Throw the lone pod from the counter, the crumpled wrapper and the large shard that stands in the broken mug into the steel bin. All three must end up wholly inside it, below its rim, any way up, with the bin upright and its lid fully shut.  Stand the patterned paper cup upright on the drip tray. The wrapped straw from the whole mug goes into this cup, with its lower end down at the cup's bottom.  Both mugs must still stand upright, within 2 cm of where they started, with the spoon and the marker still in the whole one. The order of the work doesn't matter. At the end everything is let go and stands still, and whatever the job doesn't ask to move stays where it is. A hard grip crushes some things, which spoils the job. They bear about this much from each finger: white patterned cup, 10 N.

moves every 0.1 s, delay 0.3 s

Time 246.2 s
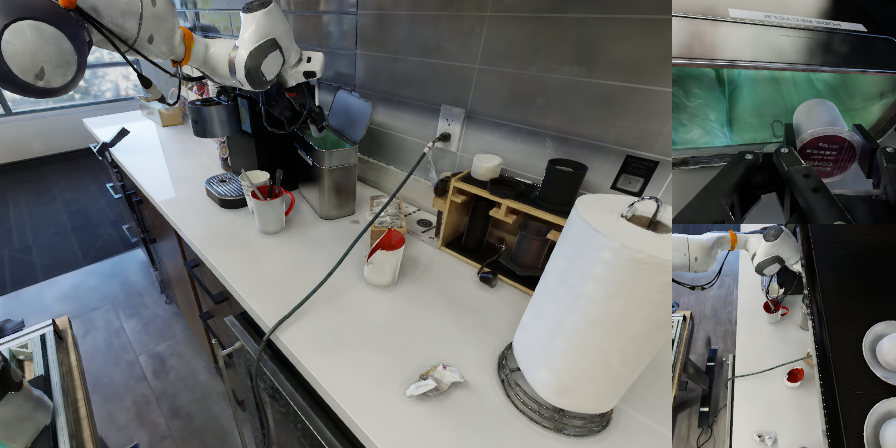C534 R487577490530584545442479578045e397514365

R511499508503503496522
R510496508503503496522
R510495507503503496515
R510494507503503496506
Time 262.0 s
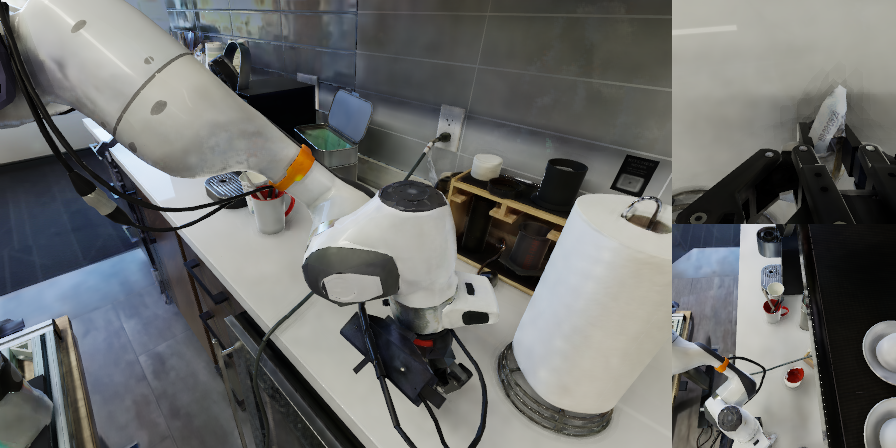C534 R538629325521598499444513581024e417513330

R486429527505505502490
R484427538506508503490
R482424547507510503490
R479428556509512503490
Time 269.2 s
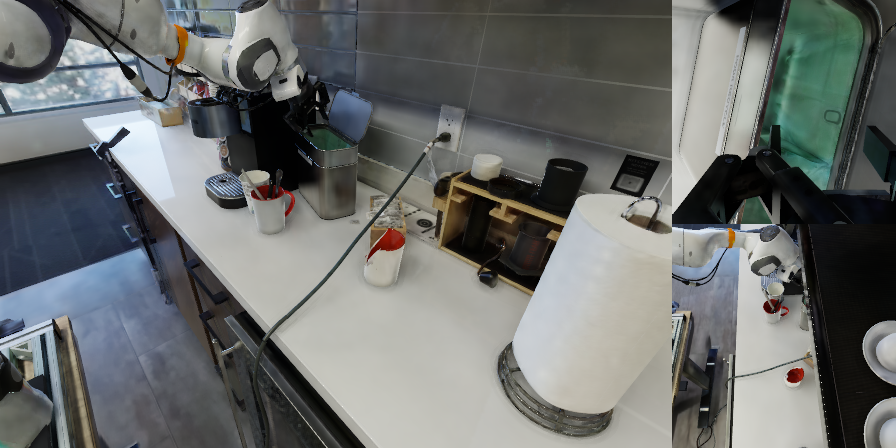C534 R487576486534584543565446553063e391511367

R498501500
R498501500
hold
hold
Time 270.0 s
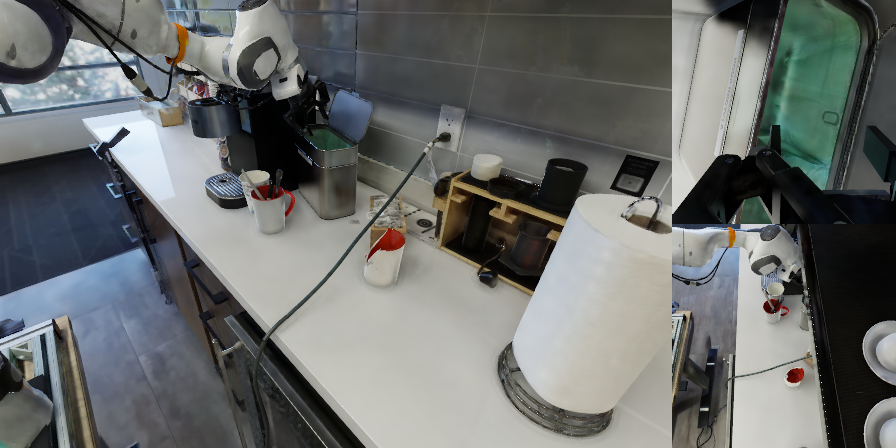C534 R487576486533584543566447553063e391511366

R482492476
R479491472
R478489459498499501526
R481489450497499501526
R483491443496499501522
R491495438494499502514
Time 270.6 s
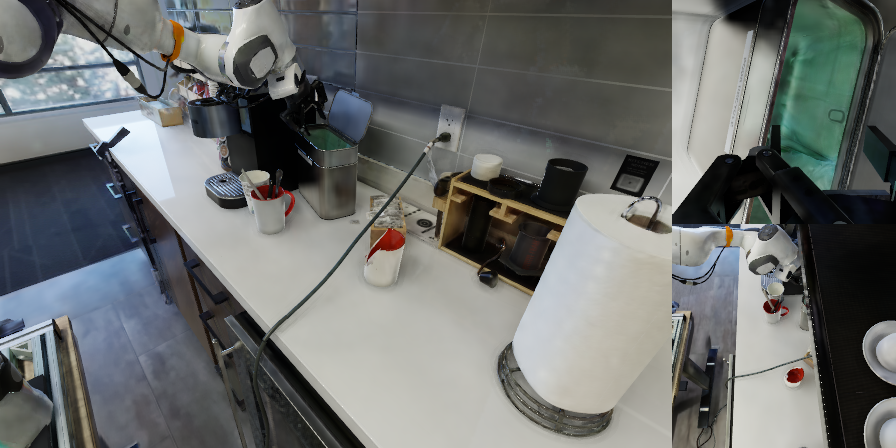C534 R484575483532585543567448553065e389508363

R498499437492499503505
R505501438492498504500
R511503441491498504500
R514503444492498504500
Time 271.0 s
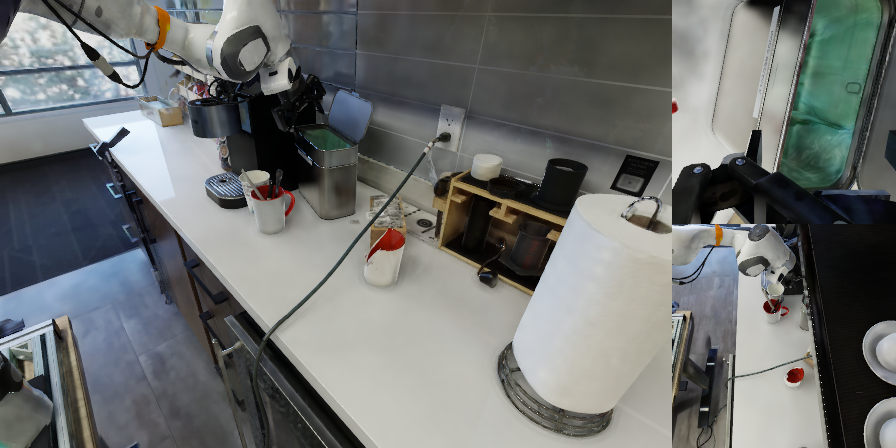C534 R483572470530587539569452554088e386502356

R515504447492498505500
R516503448492498505500
R517502450492498505500
R518501452492498505500
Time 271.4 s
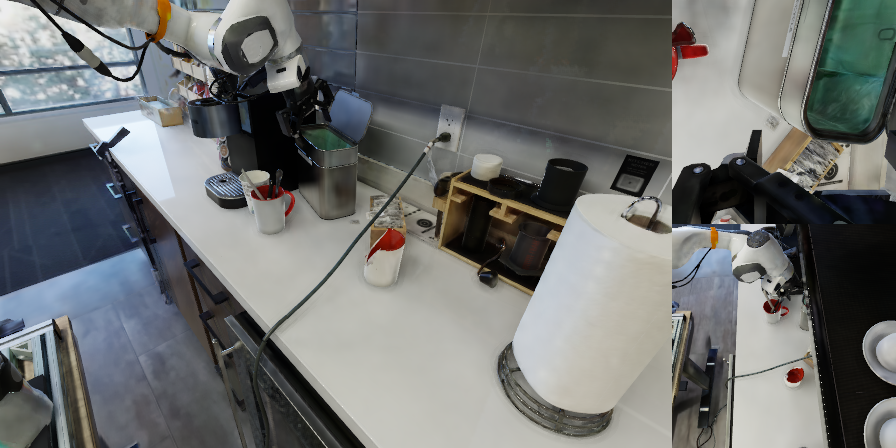C534 R489573454526591531571460558088e386500352

R520500453492498505500
R521500454492498505500
R523501455492498505500
R525503456492498505500
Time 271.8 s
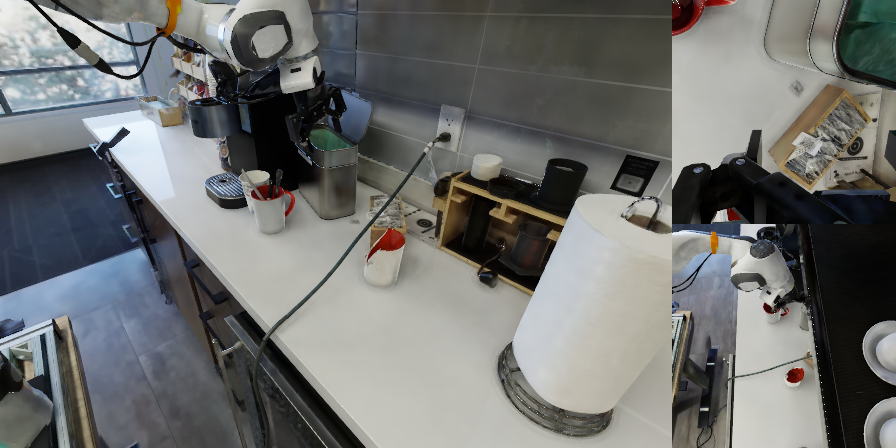C534 R494575440520595523573470561088e388500349

R526505457492498505500
R528507458492498505500
R529510458492498504500
R529512459492499504500
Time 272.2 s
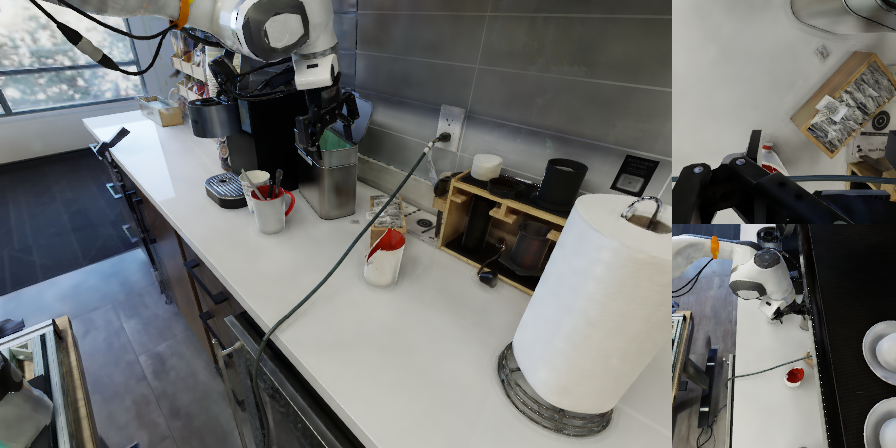C534 R500574426515598515574479563088e391501348

R529513459492499504500
R530516460493499504500
R530518462493498504500
R528518466494498503500
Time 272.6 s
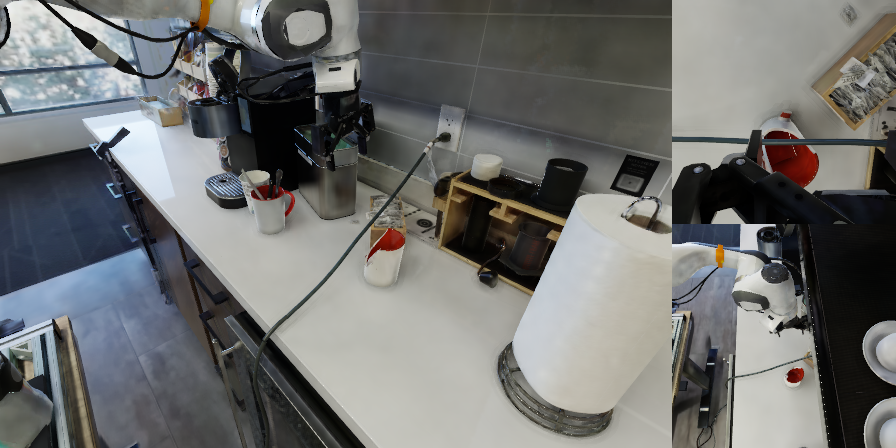C534 R507577413510599507575488565088e396503349

R523515473495498502500
R519514478496499502500
R516512482497499502500
R514510484
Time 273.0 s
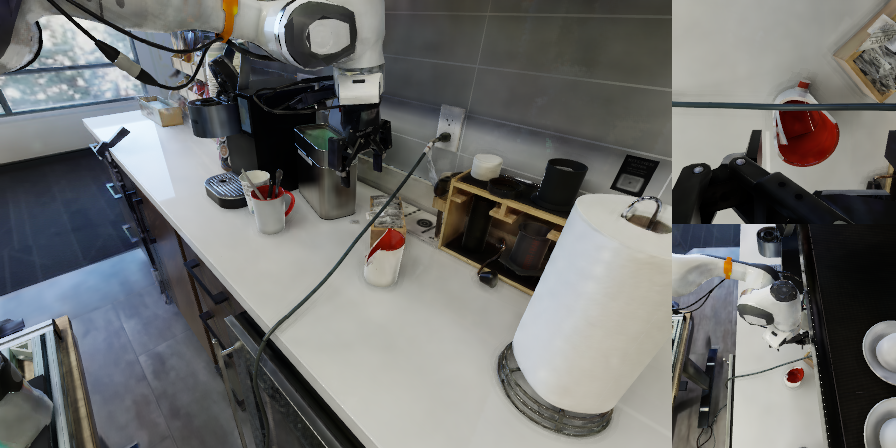C534 R514582403506600501575495565088e402507350

R513508486
R511507487498499501500
R510506488
R510506488
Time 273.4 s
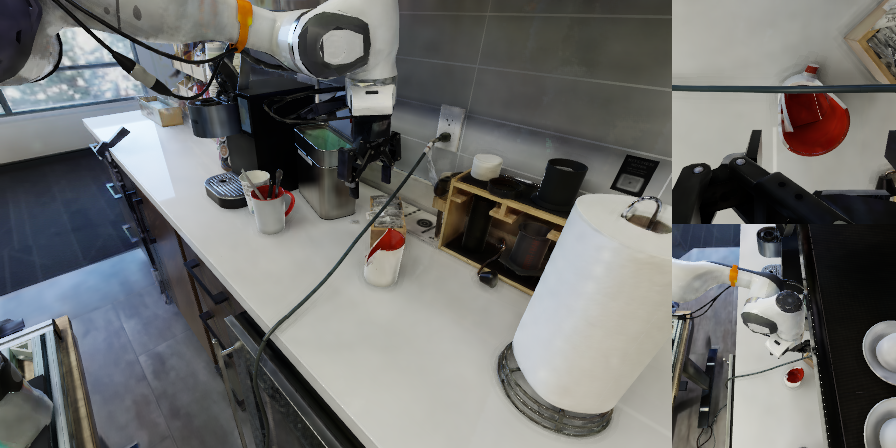C534 R517586399504600499576497565088e405510351

R510506488
R509506488498499500500
R508504490
R506502492
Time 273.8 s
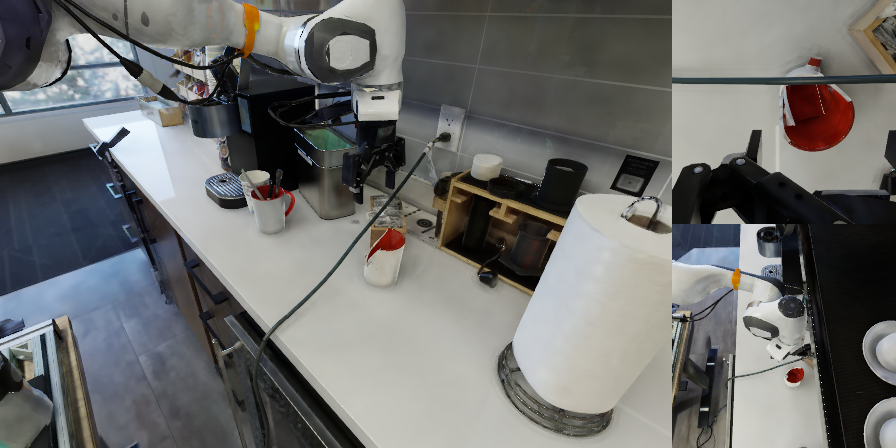C534 R519588397503600498576499565088e406511351

R505501493
R505500493
R505500492
R504500492
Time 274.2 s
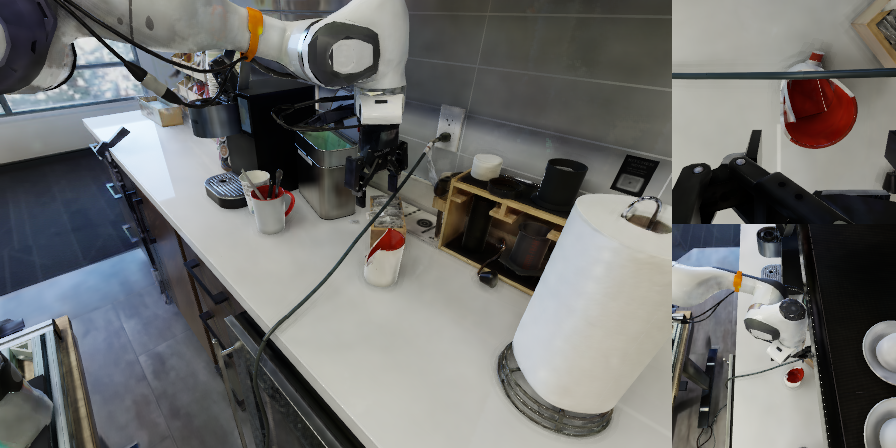C534 R520589396503600497576499565088e407512351

R504501493
R503501495
R501501498
hold
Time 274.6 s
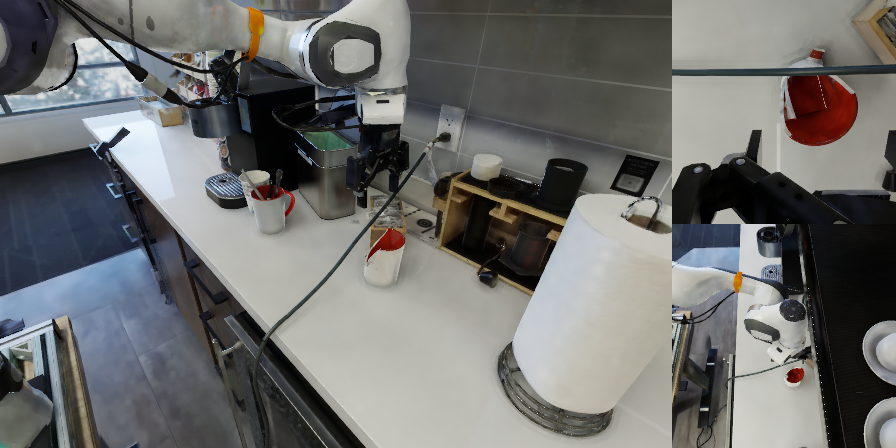C534 R521588395503600497575500566088e407512351

hold
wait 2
R496514499498499505460
R493529498495498510460
R495532499495498511460
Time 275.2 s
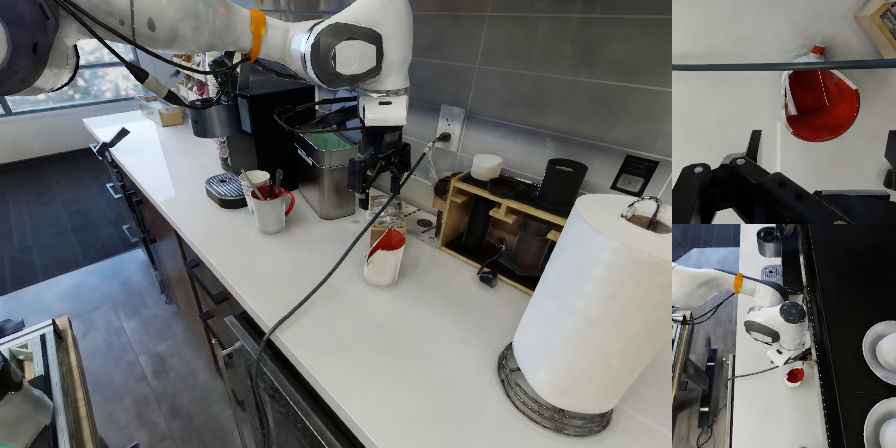C534 R521589394503600497575500566088e408513352

R498540500496498510460
R500544501497498508460
R499539502499499507460
R499537502500500505470
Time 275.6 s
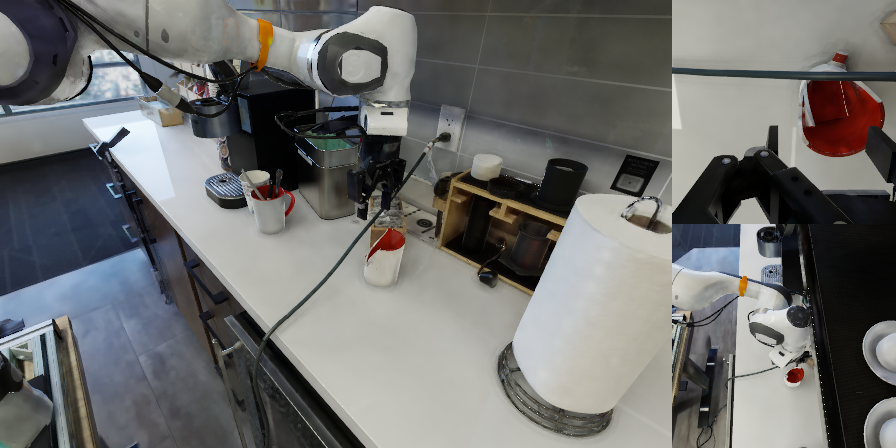C534 R518597393494599491573511567056e411517354

R499532503502500503479
R499527503503500501489
R501518504503500500500
R500516503504501500500
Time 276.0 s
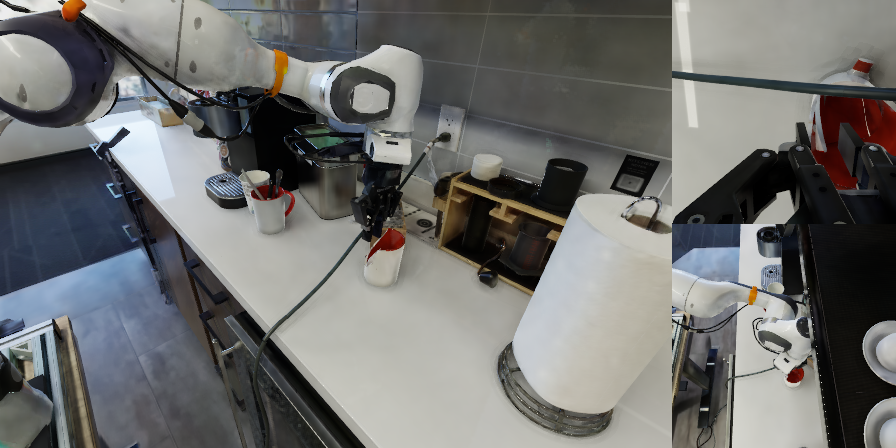C534 R517609392488598486572518567018e415523356

R500515503504501499500
R500516503504501499500
R499515502504501499500
R498514503504501500500
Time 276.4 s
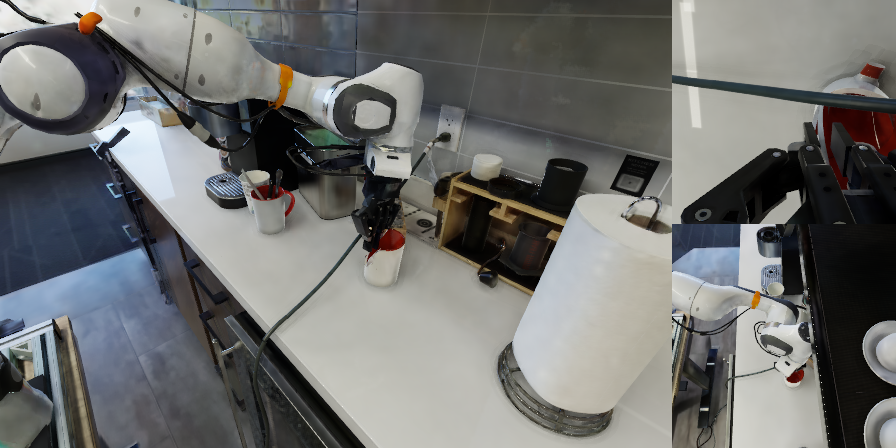C534 R518614392487598486571519568017e417525357

R498512503504501500500
R500510502504500499500
R502510501504500499500
R502509500504501499500
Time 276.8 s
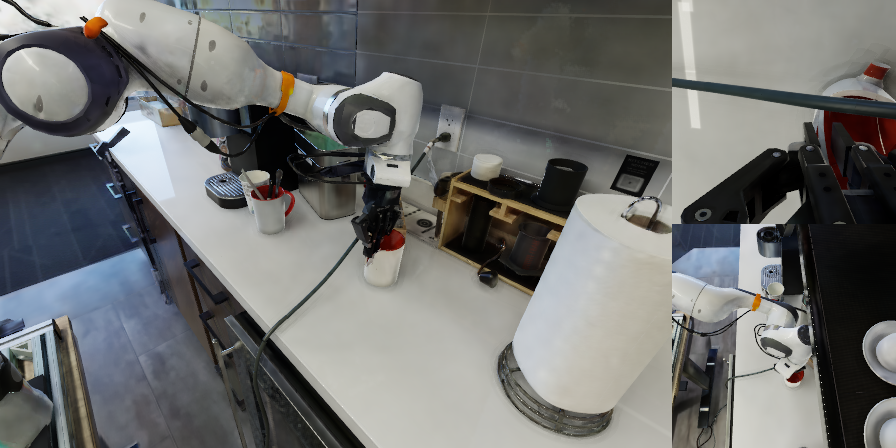C534 R518617391487598486571519567017e417525357

R501507501504501500500
R500505502504501500500
R500504504504501499500
R500503505504501499500
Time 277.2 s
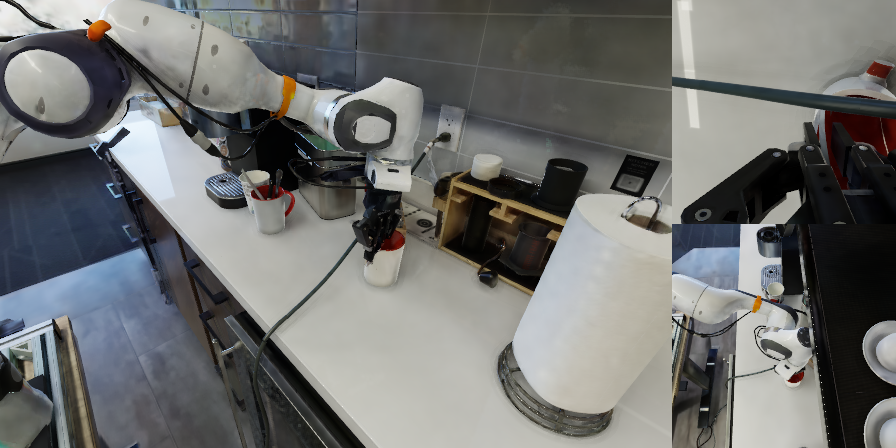C534 R518619390487598486571519568017e417526357

R499503505504501499500
R498502503503501500500
R498501501
R498499500
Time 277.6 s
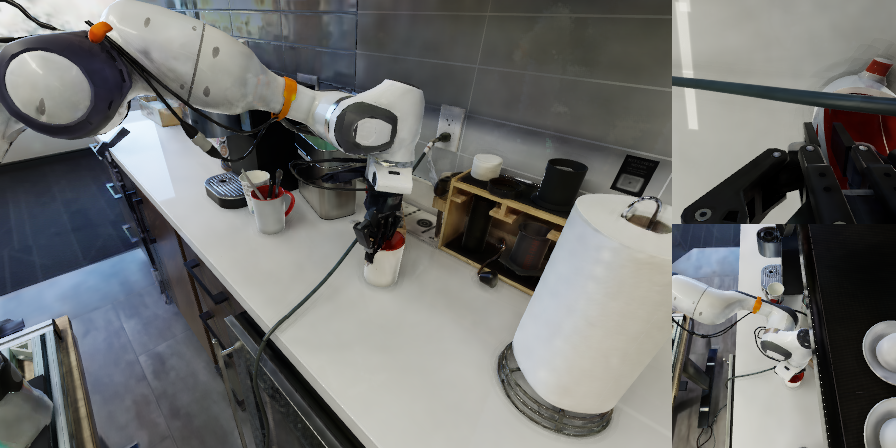C534 R519620391488598487572517568017e418526357

R498497500
R498497500
R498497500
R498498500
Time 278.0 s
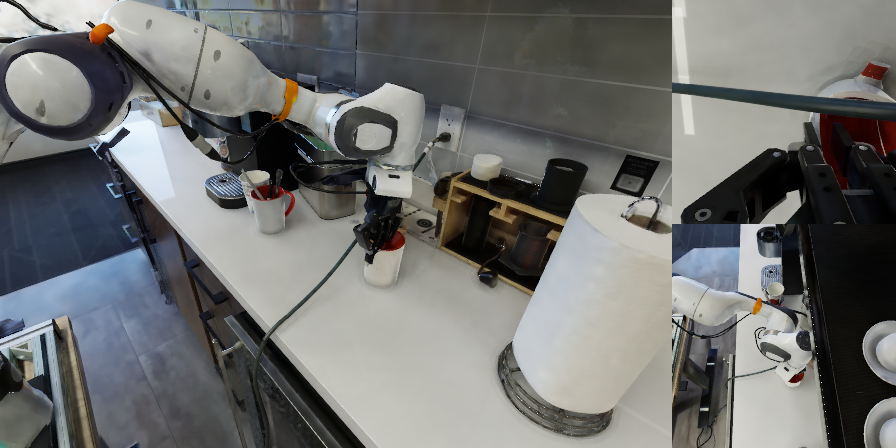C534 R519621391488599489572516567017e418526357

hold
hold
hold
R500501500500499500484
